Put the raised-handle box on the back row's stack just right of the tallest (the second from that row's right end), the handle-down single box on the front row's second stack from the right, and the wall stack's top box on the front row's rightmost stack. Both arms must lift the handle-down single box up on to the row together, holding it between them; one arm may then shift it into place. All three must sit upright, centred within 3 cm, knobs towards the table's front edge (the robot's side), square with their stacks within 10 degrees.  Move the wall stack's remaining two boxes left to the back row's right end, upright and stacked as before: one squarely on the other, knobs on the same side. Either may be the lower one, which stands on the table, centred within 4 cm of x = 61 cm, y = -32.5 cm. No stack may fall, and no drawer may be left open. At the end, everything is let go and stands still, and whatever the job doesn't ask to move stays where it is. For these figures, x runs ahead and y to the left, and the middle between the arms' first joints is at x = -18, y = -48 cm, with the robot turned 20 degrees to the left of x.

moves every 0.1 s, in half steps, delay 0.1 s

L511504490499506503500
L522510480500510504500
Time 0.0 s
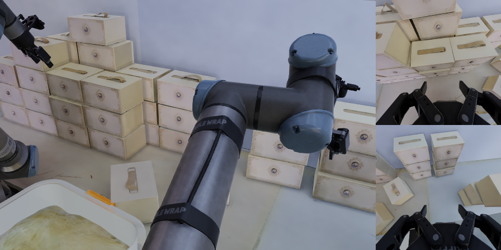C529 R574606409529588538580499440087 L354601566527586543581503442087

L548522457498524510500
L571532436498534514500
L603544411499550521500
L628554393499562525500
L647562381500570527493
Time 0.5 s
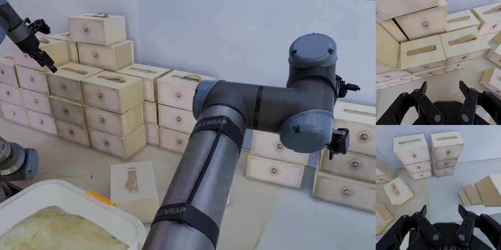C529 R574606409529588538580499440087 L362605559528588539572507431087

L659568375498576528493
L669570377499580525491
L674572379498582523490
L679572383497584521491
L682574386499586521500
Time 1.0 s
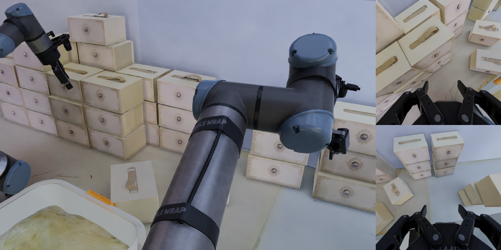C529 R574606409529588538580499440087 L386614541529592527539514409080

L688574392498586519494
L692572397499586516500
L695572402500586513495
L697572408499586512495
L701572415499588507494
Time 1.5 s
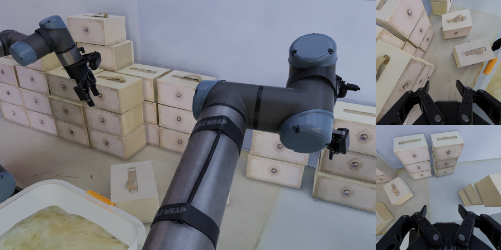C529 R574606409529588538580499440087 L414625525529595512494515401074

L703570418498588505495
L706570425499588503494
L707570432498586501495
L710572437499586498494
L711572443498586496495
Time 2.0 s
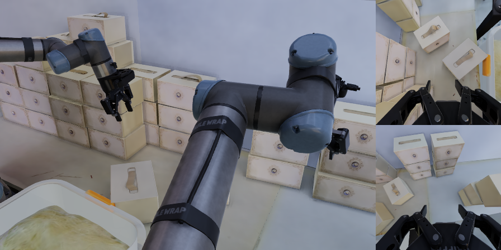C529 R574606409529588538580499440087 L444636514529596498451513414069

L712572447499584494494
L711572450498584492495
L712570451497584488494
L712570451498584487500
L712572451497584484494
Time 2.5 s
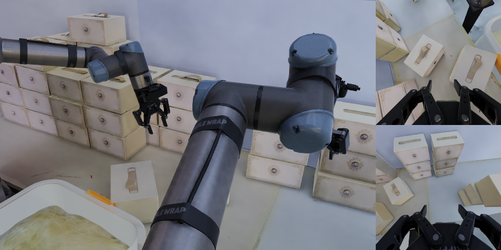C529 R574606409529588538580499440087 L476646506528595485419515443063

L711572452497584484495
L697568457496578482495
L685564458496572482500
L646552466497556486500
L614540473498544487500
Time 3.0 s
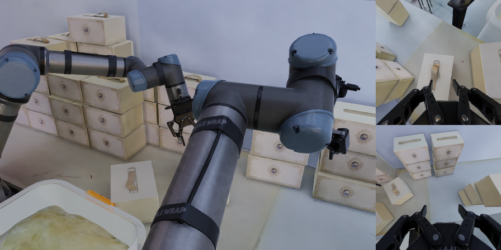C529 R574606409529588538580499440087 L506656500527592472404522480057

L573526482498528492500
L544516490500516496500
L523510493501508497500
L512506497
L505504497
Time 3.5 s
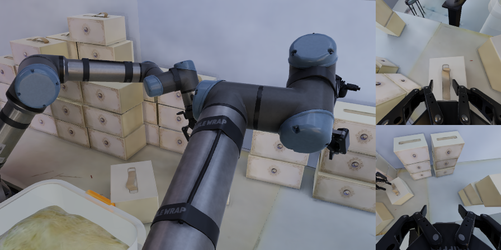C529 R574606409529588538580499440087 L517660497526591467404526494056

hold
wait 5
L498510501
L498522501
L497550499
L497574499
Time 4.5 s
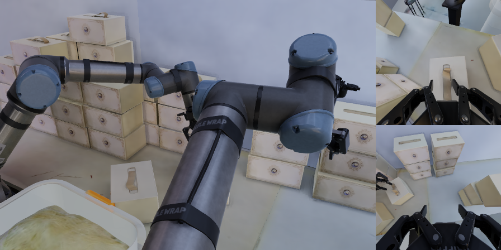C529 R574606409529588538580499440087 L518661497526591468404526495056

L499578498
L499576498
L499564498498500501460
L497554499498500501460
L497538499498500501460
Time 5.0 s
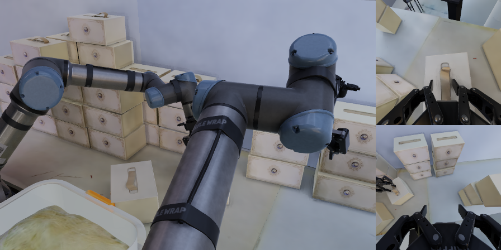C529 R574606409529588538580499440087 L518671497526591468404526495056

L497524499
L498514501500500500460
L498508501500500500466
L498504501500500500474
L498504501501500502475
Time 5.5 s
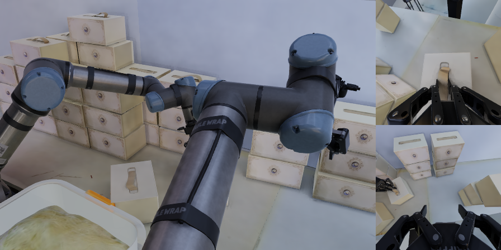C529 R574606409529588538580499440087 L518675497527591467404526495026

L498490501501500502475
L498476501
L498444501
L500410500
L500402500
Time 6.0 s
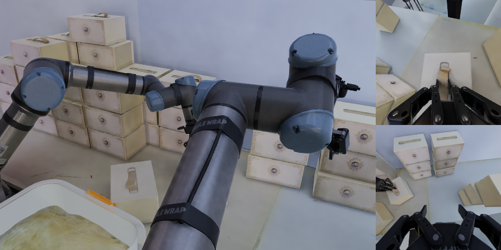C529 R574606409529588538580499440087 L518673497526591467403525495025

L502400499
L500426500
L500448500
L500466500
L500476500
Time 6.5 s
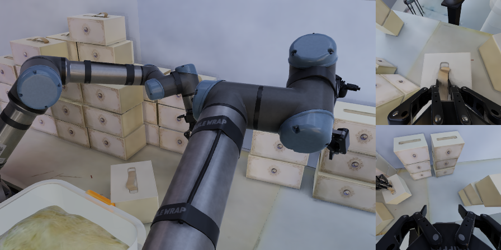C529 R574606409529588538580499440087 L518663497525591467403525495025

L500482500
L500486500
L500490500
L500496500
hold
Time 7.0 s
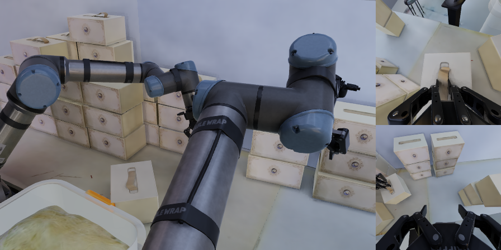C529 R574606409529588538580499440087 L518660497526591467403526495025

hold
L502504499
L502504499
L502504499
L502504499
L500504500
L500504500
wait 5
L495490498
L490480498498496501490
L475452494500492500490
L462422492500486500490
L444382490499480498490
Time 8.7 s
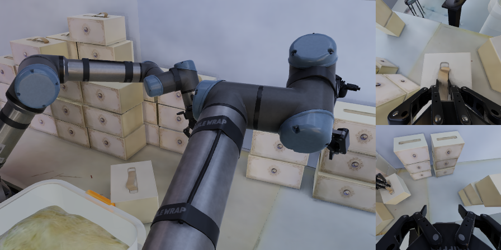C529 R574606409529588538580499440087 L517659496526591468403525493025

L429352488500476500490
L417328485500472500490
L410312484500468500490
L403304488500466500490
L400300491500464500490
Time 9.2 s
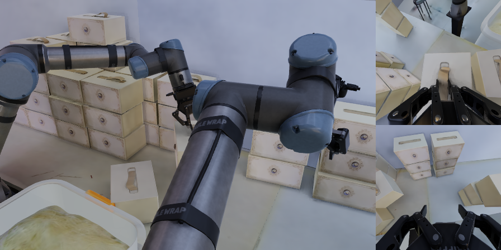C529 R574606409529588538580499440087 L507637494530591471405525481025

L396300506499462498490
L393302519499460498490
L392308544501458497490
L393314564502456499490
L395330594502454499490
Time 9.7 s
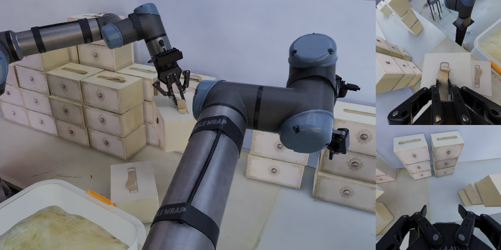C529 R574606409529588538580499440087 L492608496535591477411525463025

L395344618502452499490
L402370646500452500490
L408390667500454500490
L418416687500456500490
L424436700500458500490
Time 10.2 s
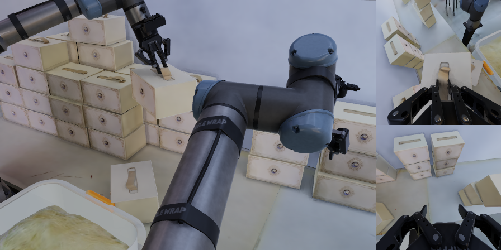C529 R574606409529588538580499440087 L477587515539591487422525442025

L433456709502460499490
L439472715502462499490
L445486719500464500490
L448492721500464500490
L449496723500464500490
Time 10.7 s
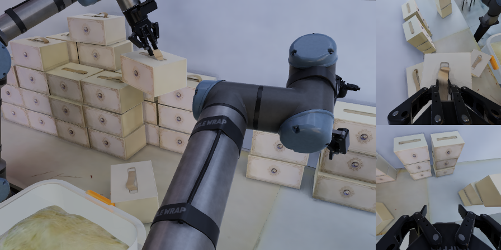C529 R574606409529588538580499440087 L468581546541591495436525428025

L452498724500464500490
L450500725500464500490
L450500725500466500490
L449504719500466500490
L448506713500468500490
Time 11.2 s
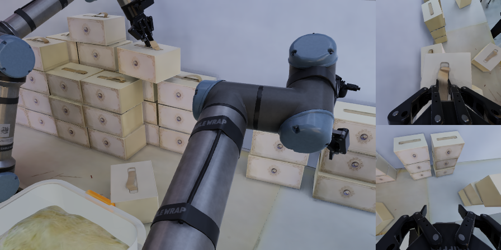C529 R574606409529588538580499440087 L461581579541591503450525417025

L448520684500474500490
L448532657502482499490
L455540613502488499490
L465544578502494499490
L476540547
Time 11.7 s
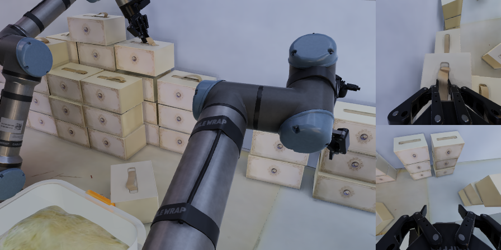C529 R574606409529588538580499440087 L453584605541591508461525412025

L486538525
L490524512500500500530
L495510504500500500530
L496506502500500500530
L496506502500500500530
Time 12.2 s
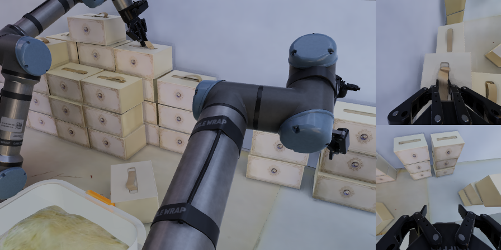C529 R574606409529588538580499440087 L452589610541591509462526411025

L496504502500500500530
L498500501500500500514
hold
L497496499
L499496498
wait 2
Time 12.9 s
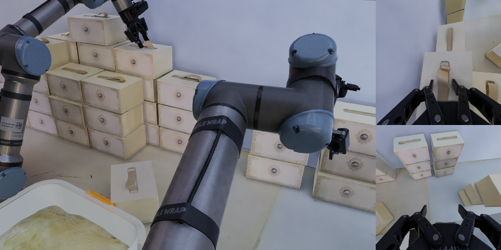C529 R574606409529588538580499440087 L451590610541591508462525411055

hold
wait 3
R489506501500498500500 L496490497
R479512502497496499500 L491476495
R445528505495490498493 L477454471500502500500
R417544507493486499493 L464436449501506502500
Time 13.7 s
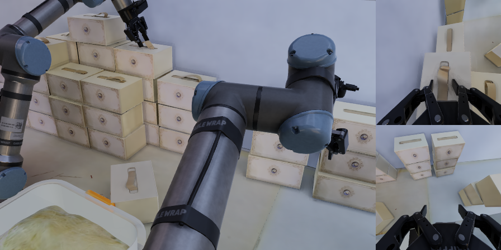C529 R573606409529588538581499441087 L451588609541591508461526411055

R378564511490478498486 L449444400500514504500
R351580513487474497486 L441458357500522504500
R331590514487470495486 L435478322499528507500
R320598515487468495486 L434492298499534507500
R316600515487466495485 L434510288497536508506
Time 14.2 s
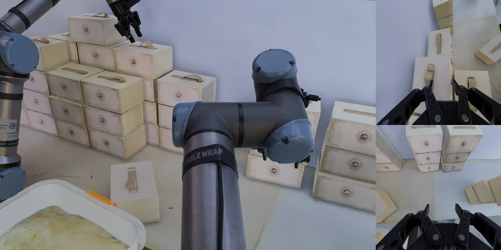C529 R555615411526590536587495450074 L443581594540592505454525415055

R313602514487464495486 L435522282497538508506
R312602517487464495485 L441546284497542508508
R312602521487464495486 L446564286497544508508
R313602527487464495485 L456594297496544506508
R313604532487464495486 L465616306498546505500
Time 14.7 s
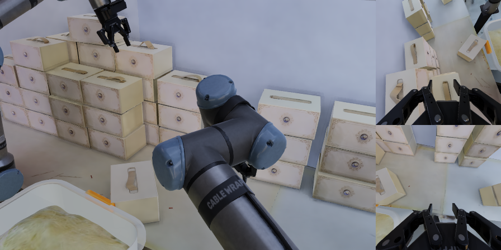C529 R527631414521592534594490467056 L434585562536593496437522426061

R313606541487464495484 L477642326497546504505
R313606545487462497485 L487662342497546504500
R316608552487462497485 L500682364496544502505
R318610560487462497486 L508696380495542503500
R322610568488462499485 L518706400495540503505
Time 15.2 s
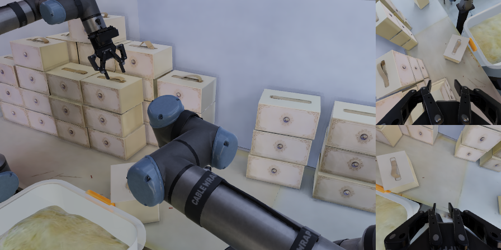C529 R499646421517594531598487487038 L431606536532594487421519442066

R325612575488462499486 L522714413496540502500
R331612583490462498485 L526718422496538500505
R334612588490462498485 L527720429496538500500
R353602586490464498487 L529722432496538500500
R367592583493468499488 L529722432495538498500
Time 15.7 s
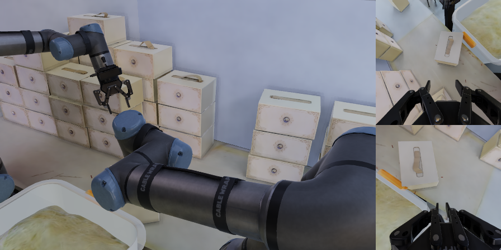C529 R473662432512595528599486507021 L435637523528594479411518459071

R394572570494474501492 L529710437495534498500
R417558558496480500493 L526696440495532498500
R446538540497486499500 L521656452496526500500
R466524526497492499500 L515622463496520500500
R482512513 L508580476497514499500
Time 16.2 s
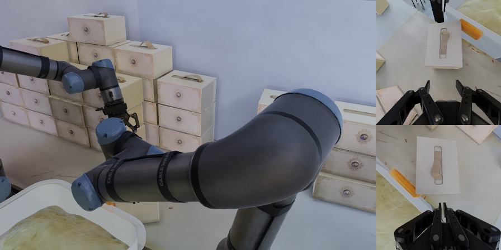C529 R458673442508596527597486520010 L439666515525593472405518475072

R490506507 L504550485498508501500
R495502504 L502528490
L500516496
L501510497
L499506498
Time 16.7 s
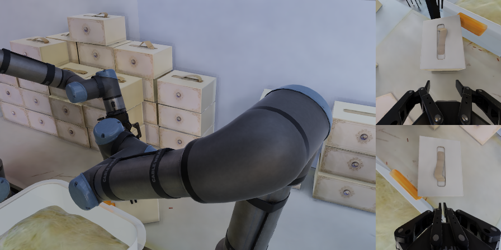C529 R456674444508596526597486521010 L440674512523593470404517479072

L499506498
hold
hold
hold
hold
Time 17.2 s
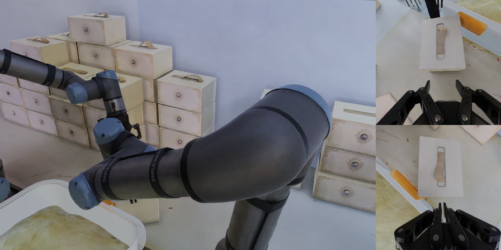C529 R456674444508596526597486521010 L440675512523593470404517479072

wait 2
L503508496
L504518494
L509540487
L512562479
R501516502 L514570478
R501528506 L514572475
R500550513 L514560475
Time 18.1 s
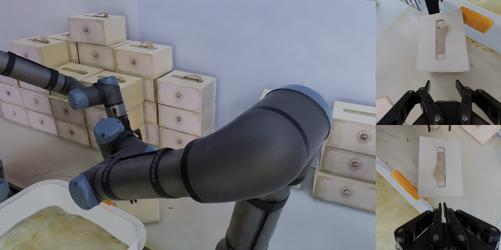C529 R456674444508596526597486521010 L441681510523593470404517479072

R500566518 L514548473
R502570521 L510532475
R503568523 L508520476
R501550524 L507510479
R499534525 L506506479
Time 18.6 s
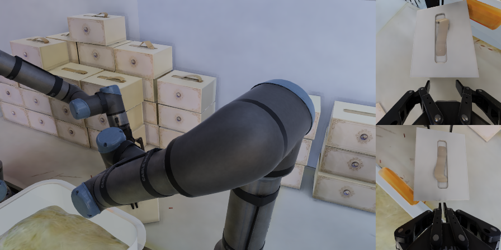C529 R456683446508596526597486521010 L443688506523593470404517479072

R498520519 L504502485
R497510513 L502502490
R497498513 L503496492
R498488514 L504492494
R502472517 L506476499
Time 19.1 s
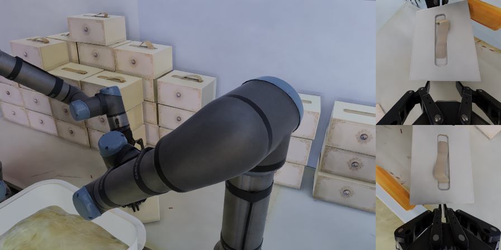C529 R456687448509596525597486522010 L444688505523593471404517479072

R504458522 L509462505
R508438530 L512444512
R509424536 L515428517
R509420536 L516426519
R509422536 L516428519
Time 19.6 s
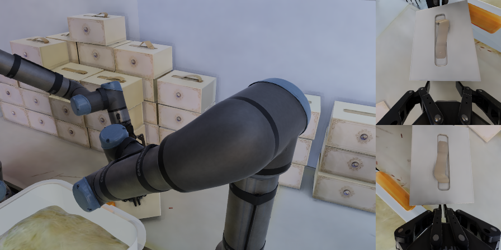C529 R458681450509596525597485522010 L445682507523593471404517479072

R506434530 L512440514
R504448527 L510452511
R502462521 L506468504
R499474516 L504478500
R497482513 L503486496
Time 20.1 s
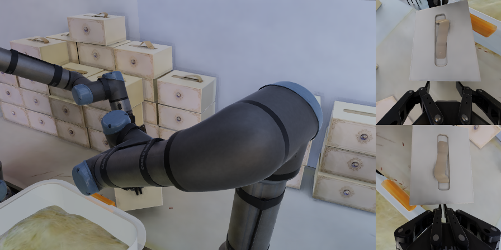C529 R459673453509596525597485522010 L446675510523593471404517479072

R496488511 L504492494
R496490511 L504494494
R497490508 L503496492
R497492508 L503496492
R495492509 L501496493
R495492509 L501496493
R495492509 L501496493
R495492509 L501496493
R495492509 L503496492
R495492509 L503496492
R495492509 L503498492
R497492508 L503496492
R497484508505500502500 L501488493
R498476510506498504500 L500480491497498499500
R503452510509494505500 L497456490497496499500
R505430511513490503500 L493434490497492499500
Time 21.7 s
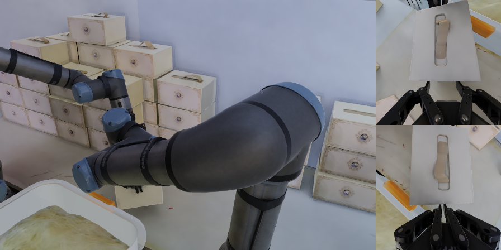C529 R459671453508596526597486522010 L446673511523593471404517479072

R511396513516486505500 L490398489497488499500
R513368514521482506500 L488370488499484498500
R514340515523478506500 L485344487499480498500
R517322516527474509500 L482326486499478498500
R519312520529472510500 L478314486499476498500
